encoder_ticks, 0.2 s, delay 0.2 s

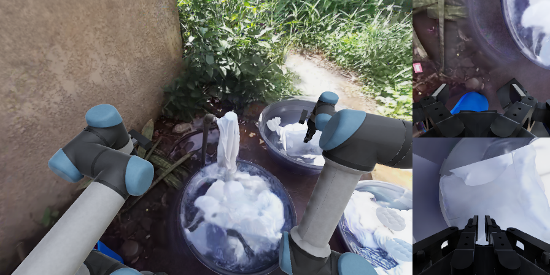R joints -206 -57 92 -124 -90 -84, 643 -500 179, 0 0 -100, 85 -53 -1, 10. L joints -204 -116 117 -89 -91 17, 322 331 417, -4 0 -100, -66 -75 2, 85. Camera -46 80 1026, 66 -1 -75, -5 -100 -3
-295,1394,3094,636,1023,1089,10,-277,724,3380,1036,1012,2238,85

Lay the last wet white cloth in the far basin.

-295,1391,3094,636,1023,1090,3,-277,724,3380,1036,1012,2238,85
